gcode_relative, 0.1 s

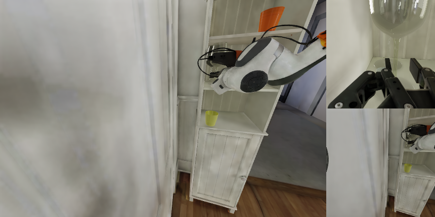R 688 209 319, 99 -17 -1, -17 -99 1, 35. Camera 21 557 382, 92 -2 -38, -3 -100 -3

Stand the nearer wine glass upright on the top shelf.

G91 G1 X7.8 Y-1.7 Z0.6 A0.0 B0.0 C0.0 S35.7
